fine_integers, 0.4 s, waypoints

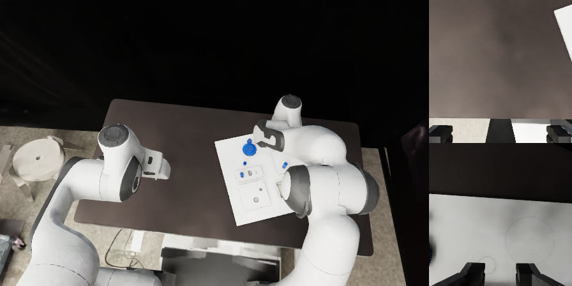R 644 -226 57, 0 -1 -100, 38 -92 1, 26. L 332 253 310, 1 0 -100, -1 -100 0, 78. Camera 40 1 1189, 44 3 -90, 10 -100 1
64381,-22581,5749,30757,6083,-3,2591,33152,25332,31003,31384,-103,209,7784

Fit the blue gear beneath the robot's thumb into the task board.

64836,-33343,5742,30912,5508,39,2576,33152,25332,31003,31384,-103,209,7800
